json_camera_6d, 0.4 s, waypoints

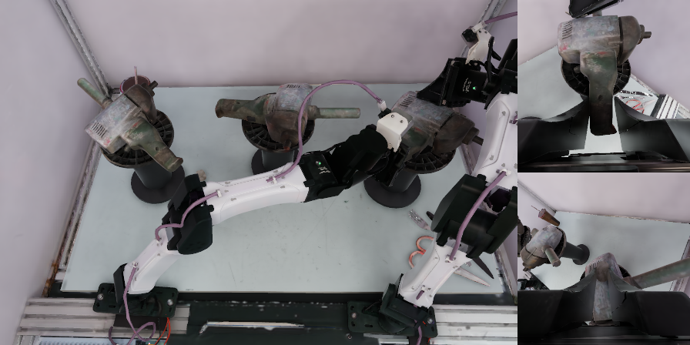R 385 -184 867, -48 -38 79, 87 -13 48, 24. L 299 -33 852, 77 -34 54, 63 57 -53, 47. Camera 967, -4 -52 -85
{"right": {"position": [0.385, -0.184, 0.867], "rotation": [0.081, -0.917, -0.391, 0.871, -0.125, 0.475], "gripper": 0.024}, "left": {"position": [0.299, -0.033, 0.852], "rotation": [0.128, -0.745, -0.655, 0.626, 0.573, -0.529], "gripper": 0.047}}

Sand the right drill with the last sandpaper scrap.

{"right": {"position": [0.399, -0.169, 0.867], "rotation": [0.095, -0.931, -0.353, 0.888, -0.082, 0.453], "gripper": 0.000}, "left": {"position": [0.298, -0.034, 0.853], "rotation": [0.134, -0.747, -0.651, 0.629, 0.572, -0.527], "gripper": 0.001}}
